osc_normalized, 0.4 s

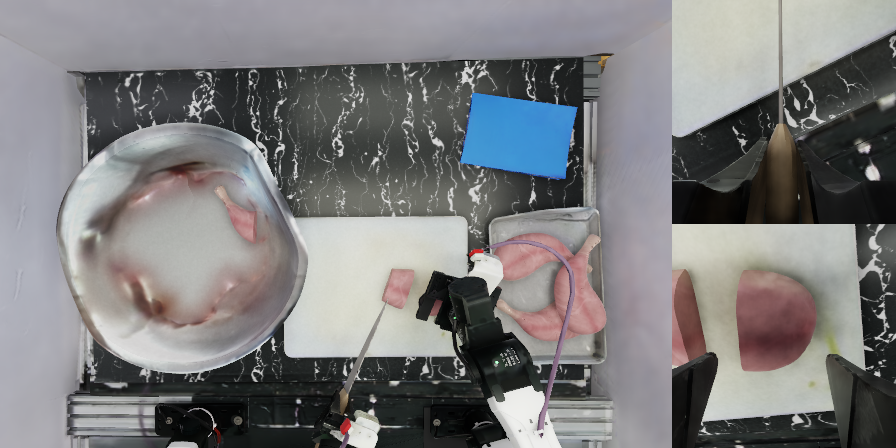R 276 -216 64, 27 0 -96, -26 -96 -7, 82. L 95 -8 105, 69 -26 -68, -42 -91 -8, 20. Camera 455 0 852, -2 1 -100, 0 -100 -1

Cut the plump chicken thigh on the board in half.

[0.003, 0.002, -0.067, -0.096, -0.075, 0.001, -0.88, -0.176, 0.312, -0.035, -0.013, 0.001, -0.108, 1.00]
